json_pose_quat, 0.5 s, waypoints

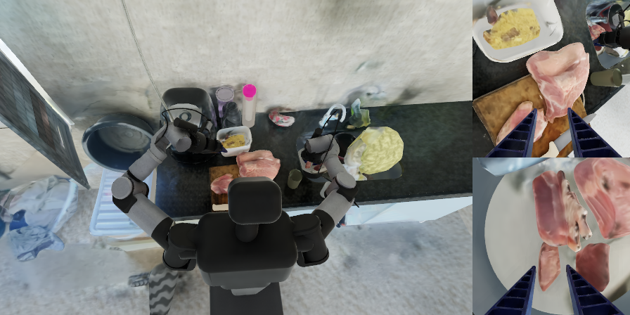R 496 -425 -53, 24 -10 -97, -42 -91 -1, 38. L 430 67 232, 24 -61 -76, -32 -79 53, 39. Camera -192 38 1222, 51 -3 -86, -6 -100 -1
{"right": {"position": [0.496, -0.425, -0.053], "rotation": [0.025, 0.968, -0.213, 0.128], "gripper": 0.038}, "left": {"position": [0.430, 0.067, 0.232], "rotation": [0.306, 0.930, -0.115, 0.168], "gripper": 0.039}}

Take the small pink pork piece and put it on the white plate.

{"right": {"position": [0.472, -0.410, 0.049], "rotation": [0.025, 0.968, -0.213, 0.127]}}
